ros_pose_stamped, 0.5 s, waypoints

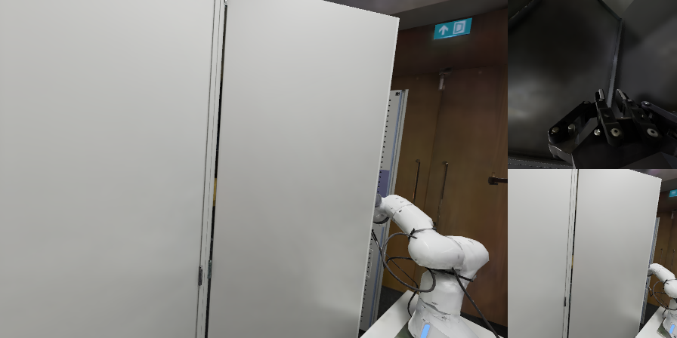R 741 208 79, 47 86 -21, 39 -41 -82, 25. Camera -131 963 686, 81 -58 -8, -58 -81 7
pose: {position: {x: 0.7413, y: 0.2081, z: 0.0791}, orientation: {x: -0.776, y: -0.030, z: -0.321, w: 0.542}}
gripper: {position: 0.0248}

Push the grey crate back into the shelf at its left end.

pose: {position: {x: 0.6531, y: 0.1773, z: 0.0893}, orientation: {x: -0.751, y: -0.241, z: -0.408, w: 0.460}}
gripper: {position: 0.0335}
